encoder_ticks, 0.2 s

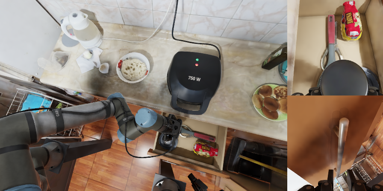R joints -167 -138 -141 -54 137 -46, 93 -468 -106, 58 75 -34, -50 0 -87, 24. L joints -136 -128 -100 -22 70 43, 322 -319 8, -5 -49 -87, -100 5 2, 48. Camera 294 -250 814, 22 18 -96, 25 -96 -13
151,483,446,1430,3604,1525,24,499,589,909,1799,2843,2534,48

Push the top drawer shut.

151,483,446,1430,3604,1525,25,406,463,1034,1820,2854,2511,8
